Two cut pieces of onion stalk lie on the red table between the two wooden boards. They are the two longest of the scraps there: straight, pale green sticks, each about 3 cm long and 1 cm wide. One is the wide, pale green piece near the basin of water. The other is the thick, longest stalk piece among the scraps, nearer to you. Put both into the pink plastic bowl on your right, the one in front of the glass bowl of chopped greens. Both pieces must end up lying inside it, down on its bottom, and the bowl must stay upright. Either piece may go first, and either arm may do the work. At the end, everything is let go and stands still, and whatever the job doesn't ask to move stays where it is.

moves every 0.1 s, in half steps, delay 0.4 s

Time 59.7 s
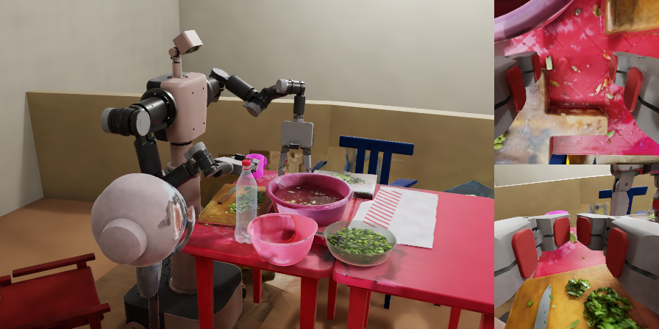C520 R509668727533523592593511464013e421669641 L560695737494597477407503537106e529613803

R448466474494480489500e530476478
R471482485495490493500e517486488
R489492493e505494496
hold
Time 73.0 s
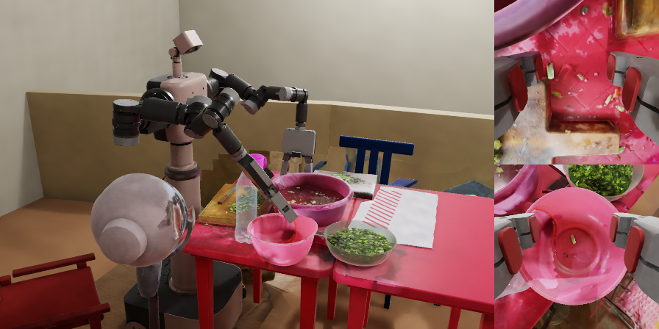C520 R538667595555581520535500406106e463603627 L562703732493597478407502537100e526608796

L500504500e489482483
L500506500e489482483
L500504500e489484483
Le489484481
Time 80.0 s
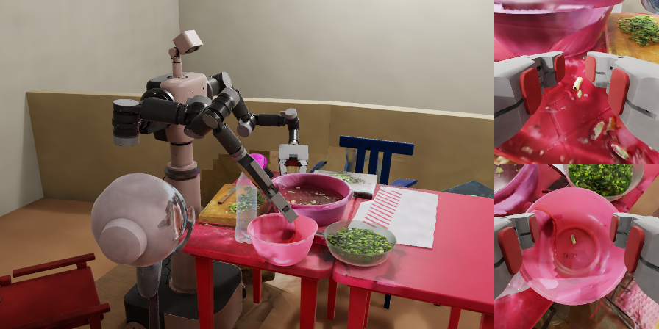C520 R538667595555581520534500406106e463603627 L558700732491538408401502511037e511654842

hold
L500502500
L500504500
L500506500
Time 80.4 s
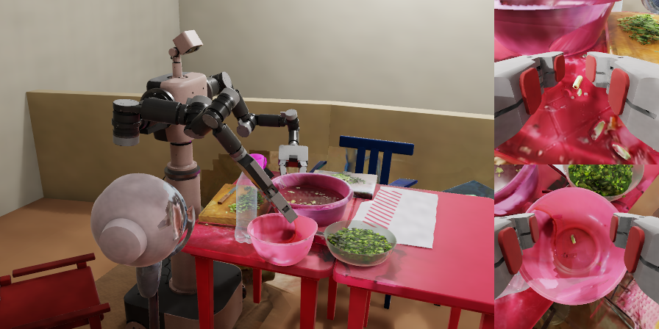C520 R538667595555581520534500406106e463603627 L558701732491538408401502511037e511654842

L500504500
L500504500
hold
hold
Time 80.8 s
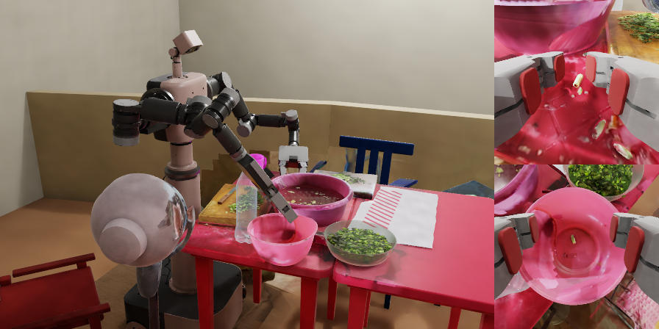C520 R538667595555581520534500406106e463603627 L558702732491538408401502511037e511654841

hold
hold
hold
hold
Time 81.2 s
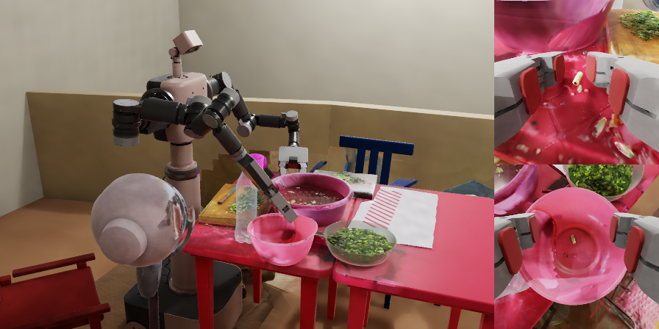C520 R538667595555581520534500406106e463603627 L558703732491538408401502511038e511654841

hold
hold
hold
hold
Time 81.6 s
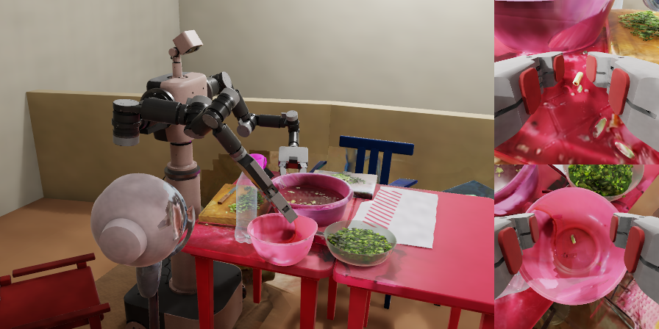C520 R538667595555581520534500406106e463603627 L558703732491538408401502511038e511654841

hold
hold
hold
hold
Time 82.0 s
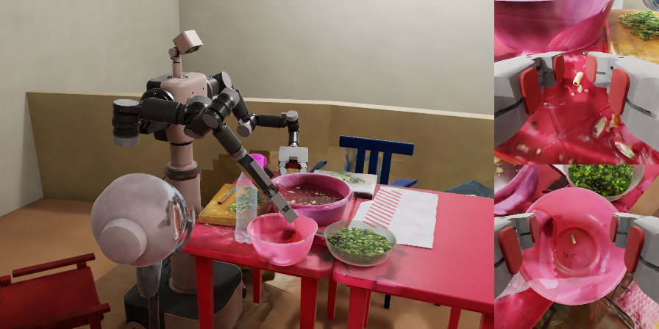C520 R538667595555581520534500406106e463603627 L558703732491538408401502511038e511654841

hold
hold
hold
hold
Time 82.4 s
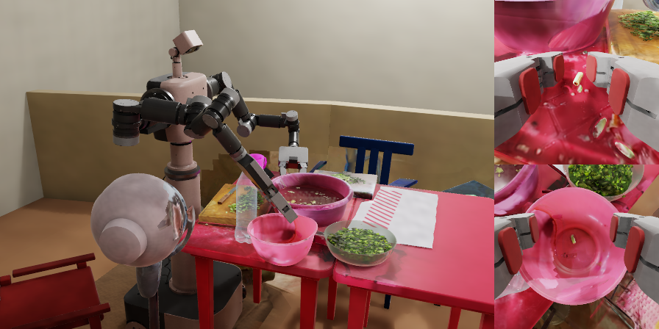C520 R538667595555581520534500406106e463603627 L558703732491538408401502511038e511654841

hold
hold
hold
hold
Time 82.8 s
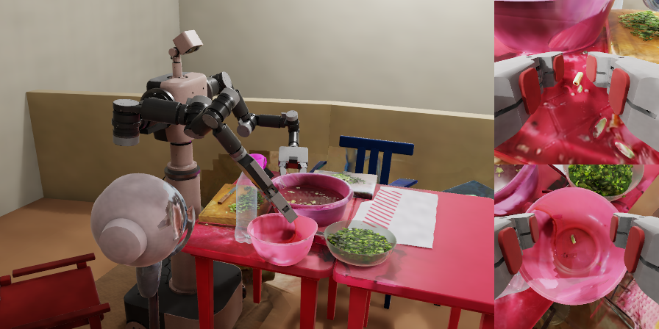C520 R538667595555581520534500406106e463603627 L558703732491538408401502511038e511654841

hold
hold
hold
hold
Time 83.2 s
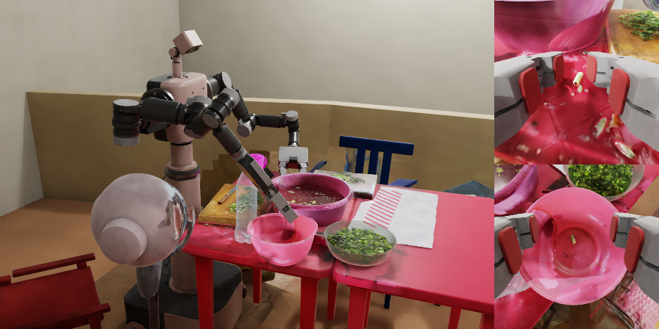C520 R538667595555581520534500406106e463603627 L558703732491538408401502511038e511654841

hold
hold
L500508500
L503516501501502502500
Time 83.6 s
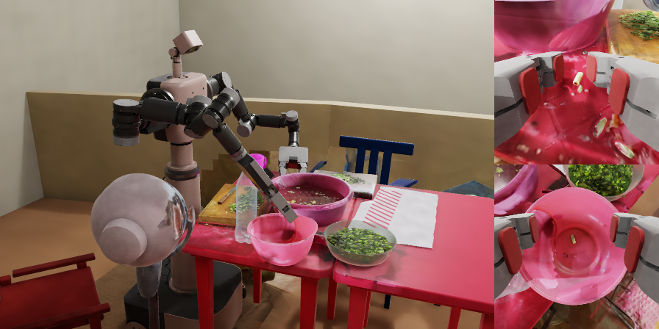C520 R538667595555581520534500406106e463603627 L558703732491538408401502511038e511654841

L501512502501502502490
L502504499500500500490
L500504500500500500496
hold
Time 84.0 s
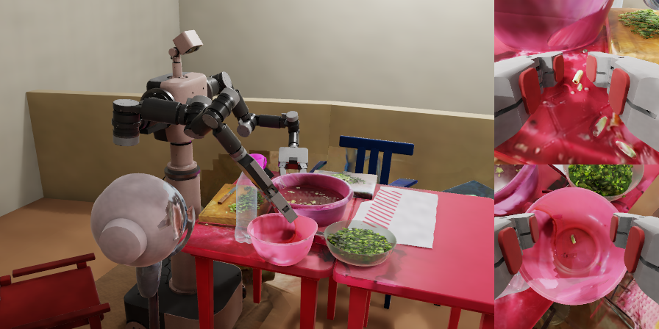C520 R538667595555581520534500406106e463603627 L559704732491538408401502511037e511654841

L500500500500500500495
L500500500500500500493
hold
hold
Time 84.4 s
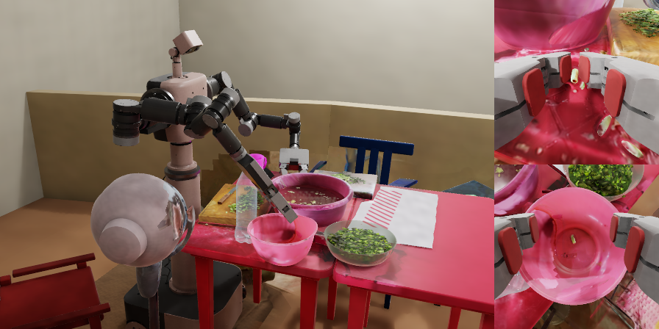C520 R538667595555581520534500406106e463603627 L559705732490538408401502511019e513652840

hold
hold
hold
hold
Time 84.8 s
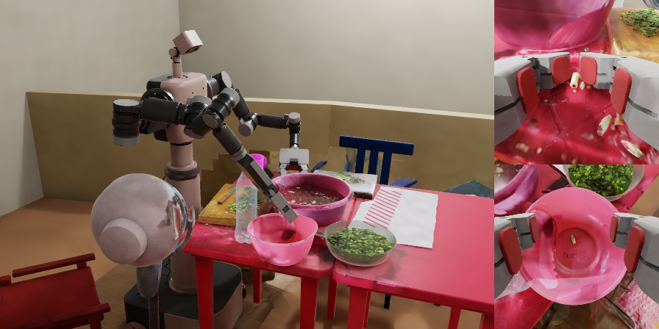C520 R538667595555581520534500406106e463603627 L559705732490538408401502511012e513652840

L500492500
L500484500
L500484500
L500488500
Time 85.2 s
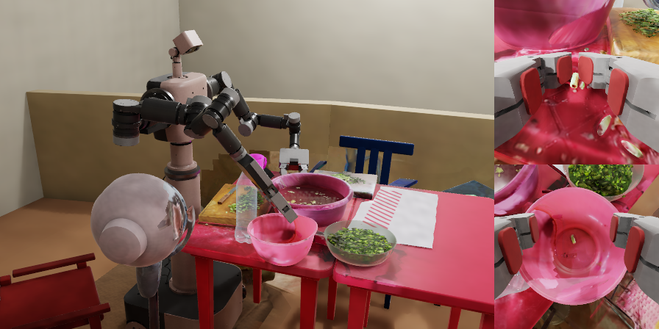C520 R538667595555581520534500406106e463603627 L559705732490538408401502511012e513653840

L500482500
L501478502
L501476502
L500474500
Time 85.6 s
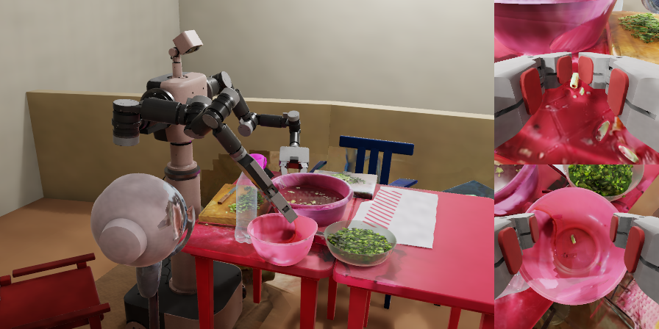C520 R538667595555581520534500406106e463603627 L559702731490538408401502511012e512653840

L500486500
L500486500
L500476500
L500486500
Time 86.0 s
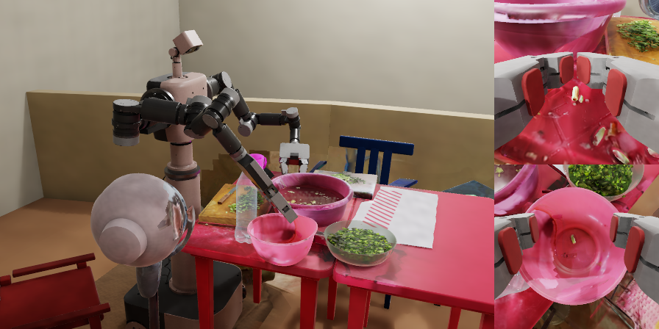C520 R538667595555581520534500406106e463603627 L559697731490537408401501511012e512653842

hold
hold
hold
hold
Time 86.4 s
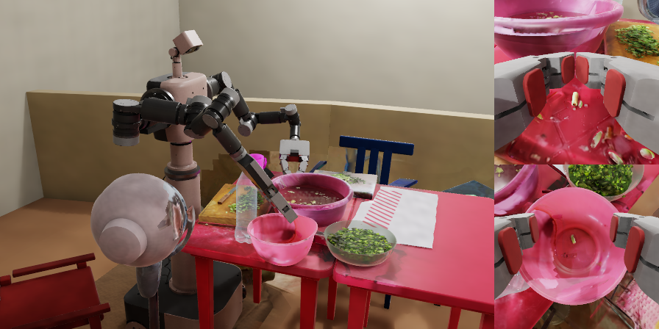C520 R538667595555581520534500406106e463603627 L559693731490538408401502511012e512653842

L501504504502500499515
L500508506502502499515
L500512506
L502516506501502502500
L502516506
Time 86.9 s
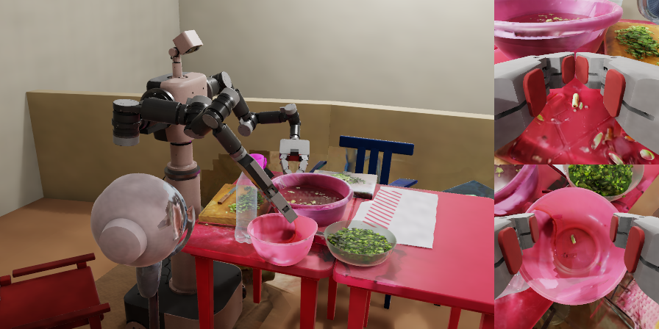C520 R538667595555581520534500406106e463603627 L559693731490538408401502511018e512652842

L503512503502502499500
L501514504
L501508502
L501506502
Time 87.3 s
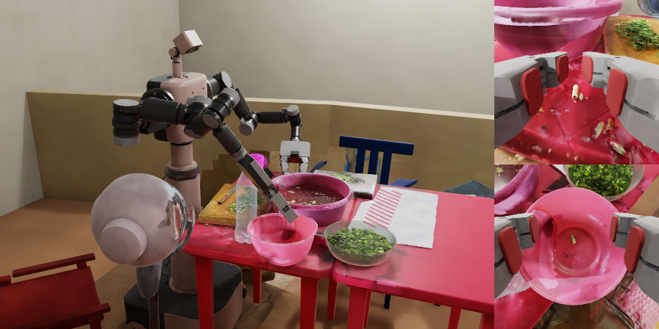C520 R538667595555581520534500406106e463603627 L559697733489539409401501513024e514651842

L501510502
L501510502
L501508502
L501508502
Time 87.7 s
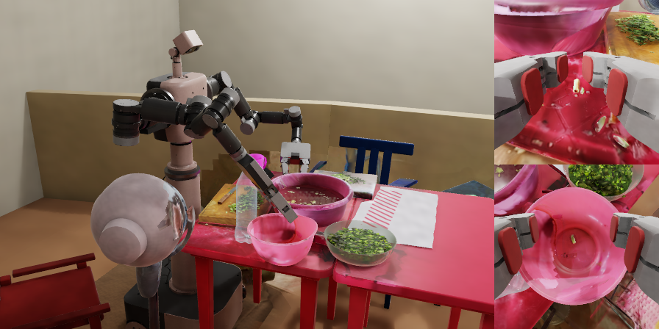C520 R538667595555581520534500406106e463603627 L560699734488540409401501514025e515650842

L500506500
L500506500
L501506502
L501506502
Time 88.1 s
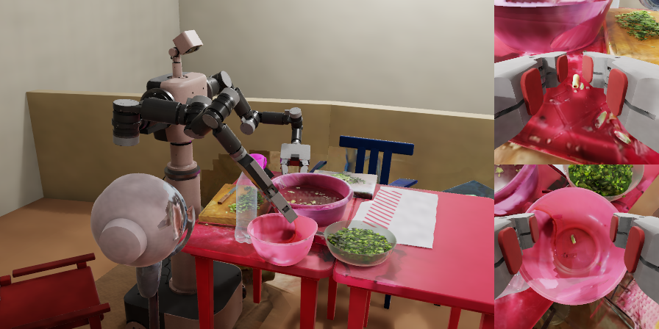C520 R538667595555581520534500406106e463603627 L559702735488540409401501514025e515650841

L500504500
L500504500
L501504502
hold
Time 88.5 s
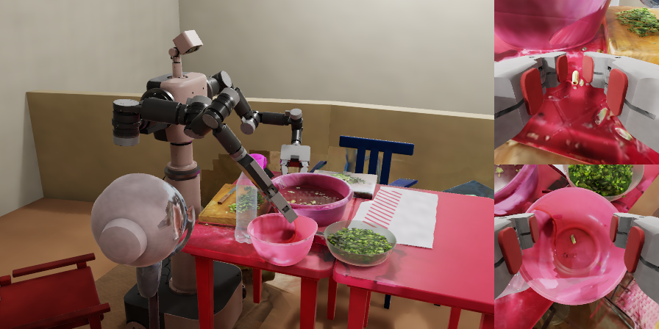C520 R538667595555581520534500406106e463603627 L559703735488541409401501514026e515650841

L500502500
L500504500
L500506500
L500504500
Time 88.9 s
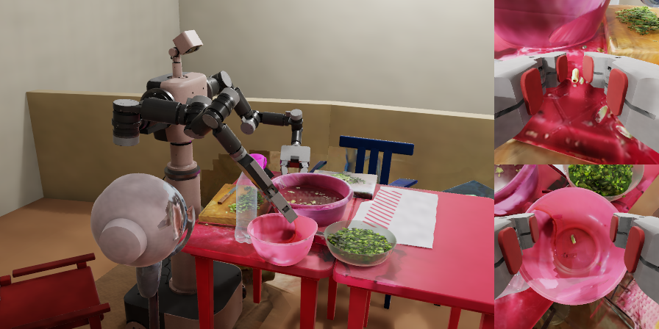C520 R538667595555581520534500406106e463603627 L559704735488541409401501514027e515650841

L499504498
L499504498
L500504500
Le507492495
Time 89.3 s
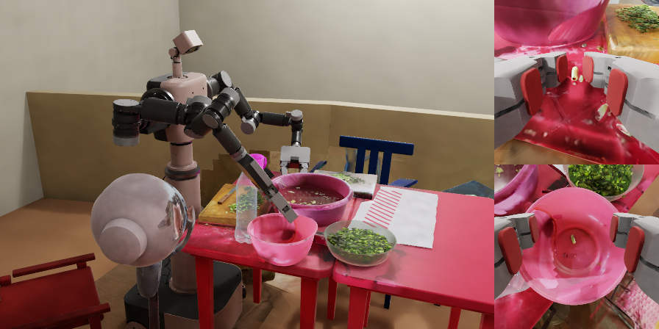C520 R538667595555581520534500406106e463603627 L559705735487541410401501514028e516650840

hold
hold
hold
hold
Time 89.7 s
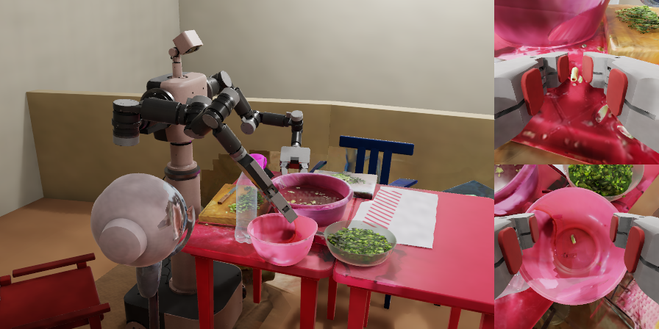C520 R538667595555581520534500406106e463603627 L559705735487540409401501514026e516650840

hold
hold
hold
hold
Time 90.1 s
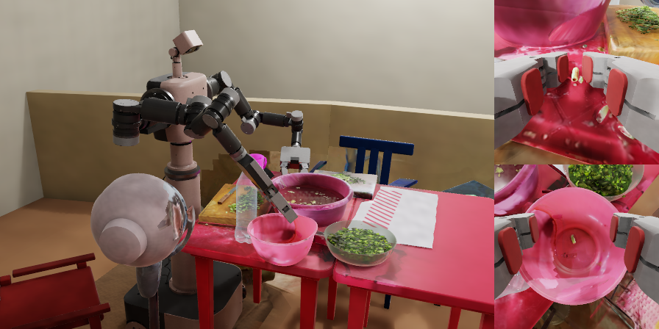C520 R538667595555581520534500406106e463603627 L559705735488540409401501514026e516649840

hold
hold
hold
hold
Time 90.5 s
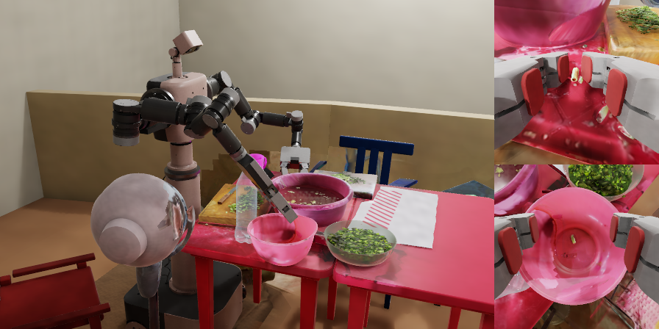C520 R538667595555581520534500406106e463603627 L559705735488540409401501514024e516649840

hold
hold
hold
hold
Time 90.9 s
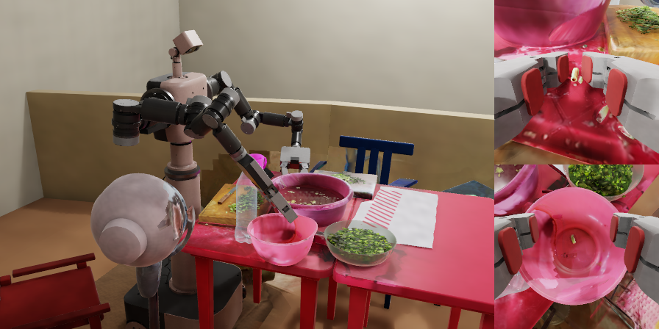C520 R538667595555581520534500406106e463603627 L559705735488540409401501514024e516649840

hold
hold
hold
hold
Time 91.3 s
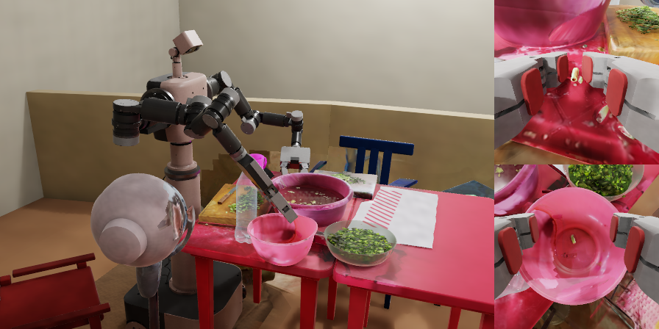C520 R538667595555581520534500406106e463603627 L559705735488540409401501514025e516649840

hold
hold
hold
L502502499498502501500
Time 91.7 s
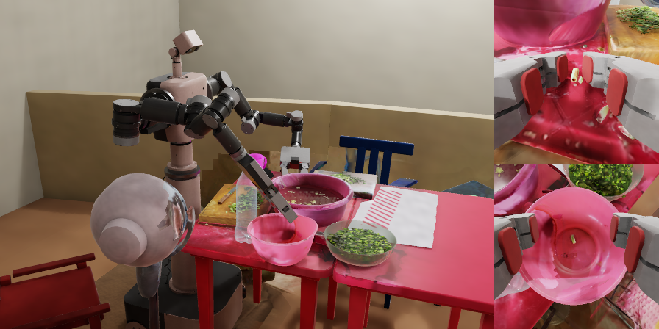C520 R538667595555581520534500406106e463603627 L559705735488540409401501514025e516649840

L501502497
L505498496498502501500
L501504497
L501504497
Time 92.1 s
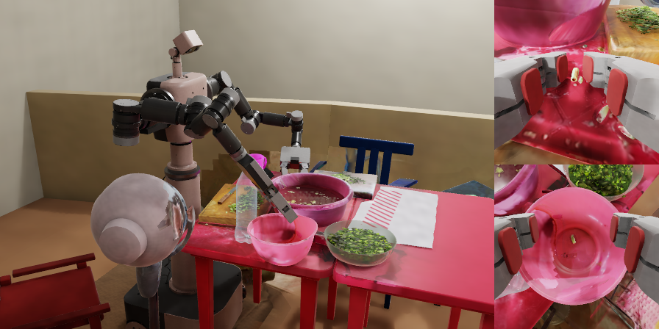C520 R538667595555581520534500406106e463603627 L560705735487539409401502514026e516649840

L498504501
hold
hold
hold
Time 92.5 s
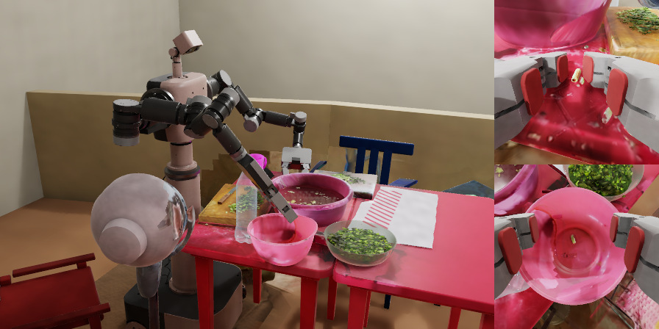C520 R538667595555581520534500406106e463603627 L560705734486538409401502515027e519646838

hold
hold
hold
L499502496499498503500
L498502494499498504500
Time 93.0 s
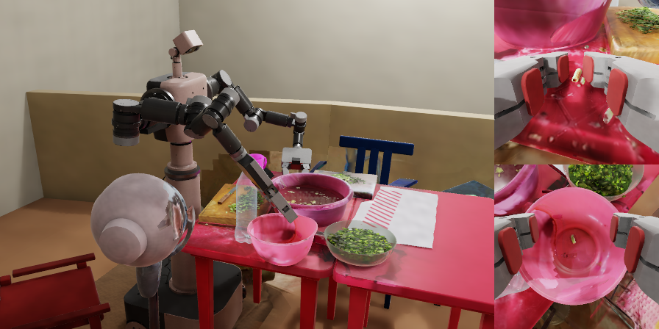C520 R538667595555581520534500406106e463603627 L560705734486538409401502516026e519646837

L497506497
L497508499
L498506501501500502493
L498504501501500502493
L489520506504500505495
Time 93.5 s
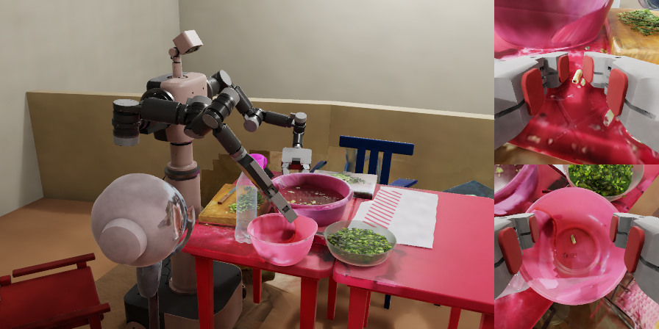C520 R538667595555581520534500406106e463603627 L561705734487537408401501515026e519646837

L496502501501500502495
L497504503500500500505
hold
hold
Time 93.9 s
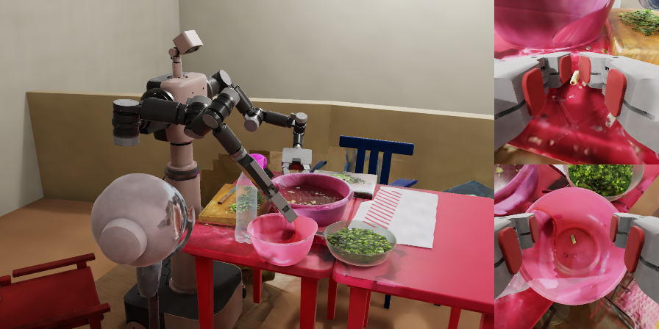C520 R538667595555581520534500406106e463603627 L561705733487537408401501514016e520645837

hold
hold
hold
hold
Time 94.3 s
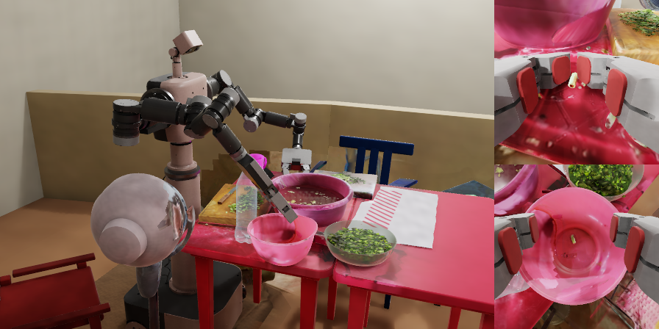C520 R538667595555581520534500406106e463603627 L561705733487537408401501514012e519646837

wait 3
L498492501
L498484501
L498486501
L500486500
L497484503
L495480504
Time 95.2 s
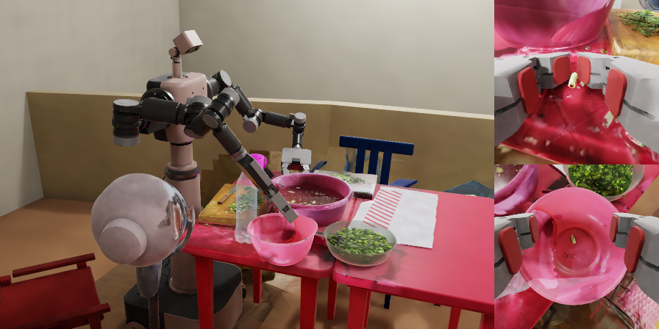C520 R538667595555581520534500406106e463603627 L560705733487538408401499514012e518647838

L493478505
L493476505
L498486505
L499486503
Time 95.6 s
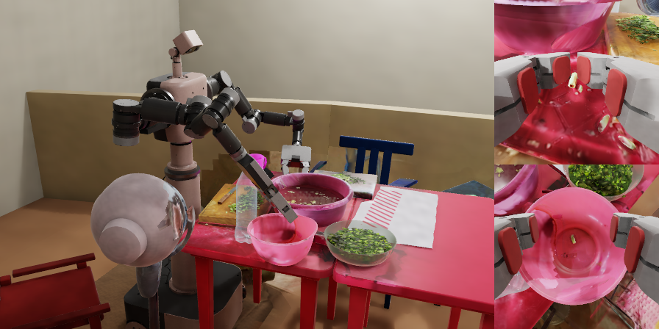C520 R538667595555581520534500406106e463603627 L560701734487538408401499514012e517648840

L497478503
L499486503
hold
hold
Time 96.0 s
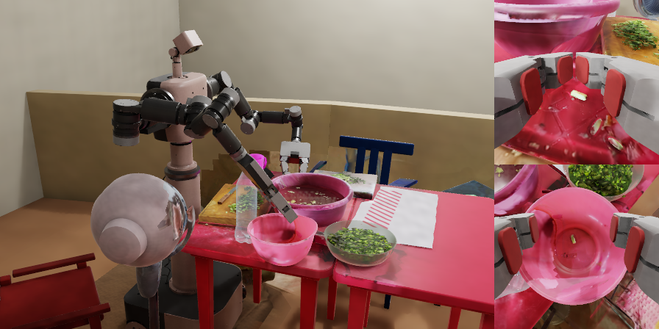C520 R538667595555581520534500406106e463603627 L558697734487538409401500514012e515650842

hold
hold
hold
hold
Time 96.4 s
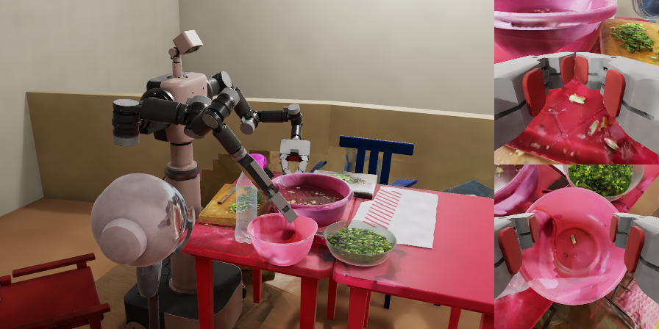C520 R538667595555581520534500406106e463603627 L558695735487538409401500514012e515650843

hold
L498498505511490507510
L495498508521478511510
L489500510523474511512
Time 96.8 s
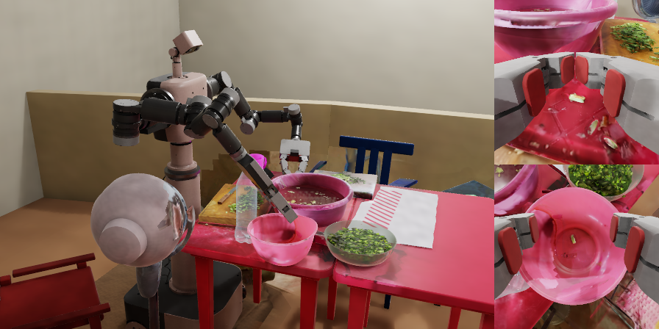C520 R538667595555581520534500406106e463603627 L558695735487538409401500514012e514651844

L489502510524474513511
L490500508521476511512
L492500507521476511513
L490500508524476513512
L492498507523476511510
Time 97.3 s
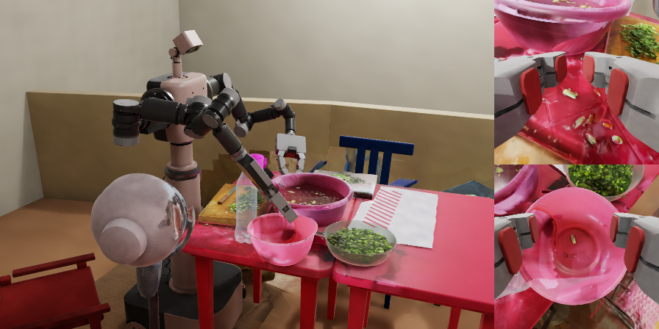C520 R538667595555581520534500406106e463603627 L557694737497551414401488496030e508655849

L495496504521476511512
L492496503522476513512
L494496502521476511513
L494496502521476511509
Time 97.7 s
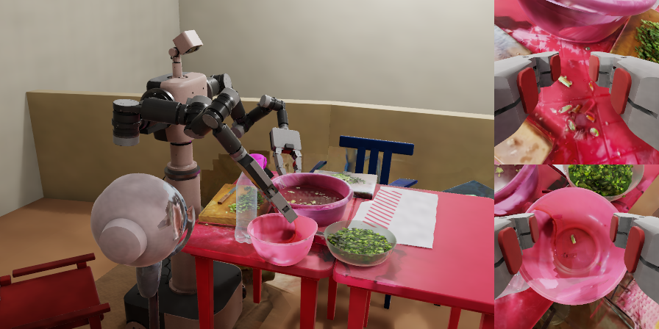C520 R538667595555581520534500406106e463603627 L556695739508566425405481474049e507656848

L494498502523476511512
L496496501523476511509
L497496499511488507500
L499496498510488505510
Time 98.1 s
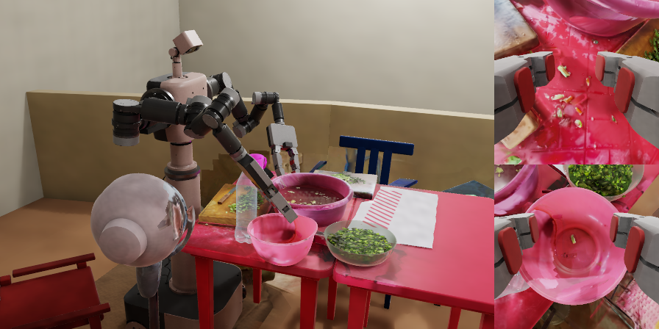C520 R538667595555581520534500406106e463603627 L554695741513579440415477452067e513653839

L498500505519478510511
L497496499513486508500
L499498498511488507509
L499500503513482508510
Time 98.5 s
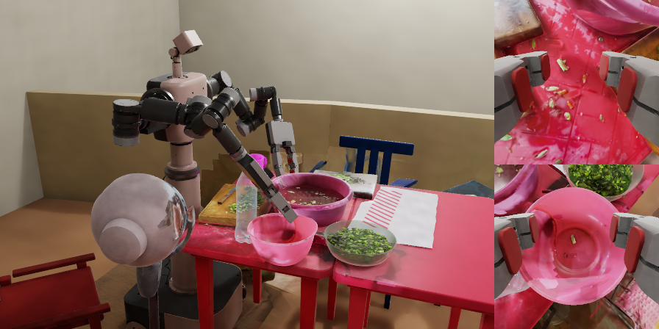C520 R538667595555581520534500406106e463603627 L553695742515587453425479437081e519648827

L498498501513484508500
L498500501513484508510
L498500501516484509509
L498500501516484509500
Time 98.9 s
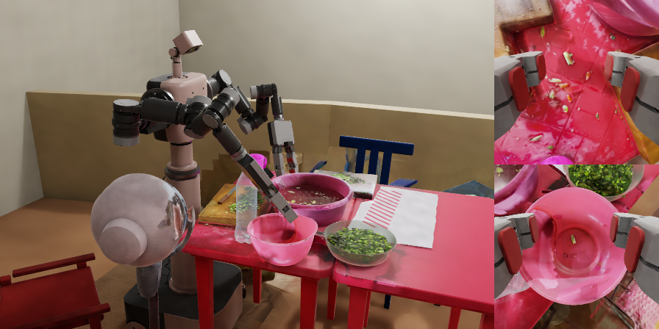C520 R538667595555581520534500406106e463603627 L553695742515592465436482425094e523642818

L498498501513482508500
L498500501514482510500
L498500501516484509500
L498498501515484507500
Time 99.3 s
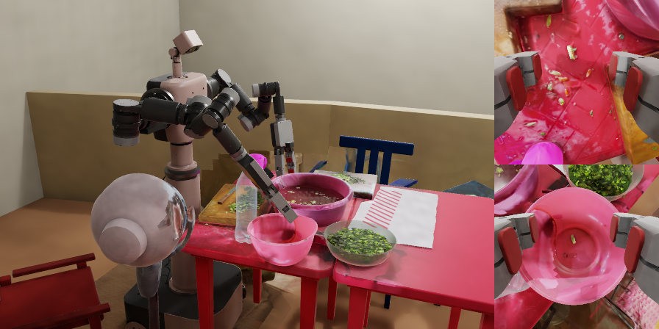C520 R538667595555581520534500406106e463603627 L553695743512597478448487416104e524635808

L498500501513482508500
L498500501514482510500
L500498500508490505500
hold
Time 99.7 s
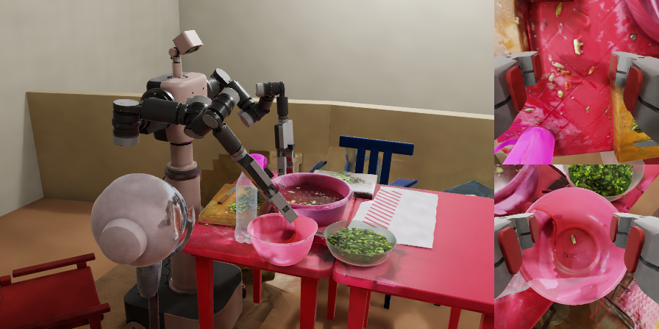C520 R538667595555581520534500406106e463603627 L552696744507599491460495408104e524626799

hold
hold
L501510497498504501460
L504518494497506503460
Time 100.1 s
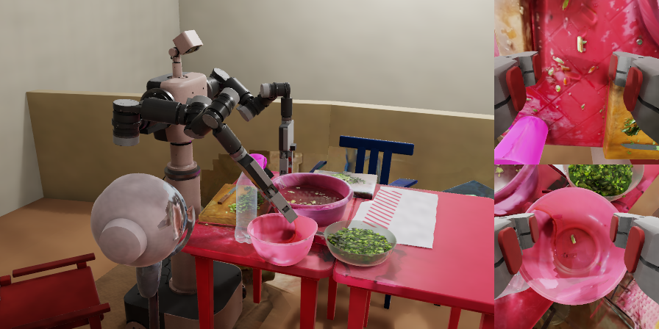C520 R538667595555581520534500406106e463603627 L552696744503600499470500405104e523618793

L504518494497504503466
L501508497498502501460
L500508500
L501512497502502499500
